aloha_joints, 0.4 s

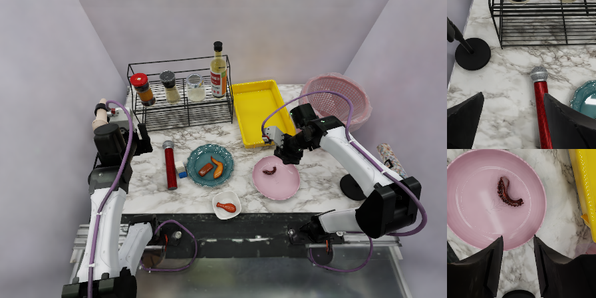R joints 17 81 67 -60 -18 -58, 259 -196 134, 14 38 -91, 97 -23 6, 40. L joints 7 46 47 -27 0 0, 285 343 230, 89 11 -44, 13 -99 0, 72. Camera -113 44 852, 49 -1 -87, -1 -100 0
[0.120, 0.809, 0.823, -0.463, -0.001, 0.001, 0.82, 0.299, 1.418, 1.175, -1.052, -0.316, -1.010, 0.46]

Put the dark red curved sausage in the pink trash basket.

[0.120, 0.809, 0.823, -0.463, -0.001, 0.001, 0.83, 0.386, 1.517, 1.085, -0.957, -0.334, -1.097, 0.45]
